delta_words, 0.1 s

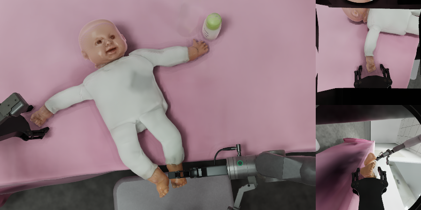R 45 1001 18, -97 21 -9, -21 -98 -4, 71. L -329 999 167, 51 77 38, 63 -4 -77, 71. Camera 1018, 0 98 20, 100 0 0

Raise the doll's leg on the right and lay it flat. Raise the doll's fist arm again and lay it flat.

R right 1 down 2 away 1 tipaway 0 open 1 L left 1 up 2 away 4 tipaway 1 open 2
